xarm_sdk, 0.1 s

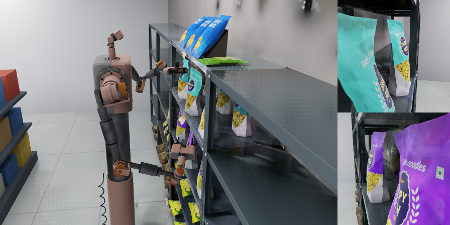R 422 -117 -143, 29 94 20, 96 -29 1, 78. L 434 127 241, 20 -96 18, -98 -20 0, 78. Camera 87 -1768 654, 13 93 -34, 99 -14 0
right.set_servo_cartesian([421.7, -117.4, -142.6, 1.6, -78.8, -108.6])
right.set_gripper_position(850)
left.set_servo_cartesian([434.1, 126.7, 240.5, 0.8, -79.8, 100.7])
left.set_gripper_position(850)

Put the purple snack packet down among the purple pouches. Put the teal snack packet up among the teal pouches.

right.set_servo_cartesian([415.7, -123.1, -142.5, 2.2, -78.3, -109.8])
left.set_servo_cartesian([428.4, 133.3, 240.9, -0.3, -78.5, 101.3])
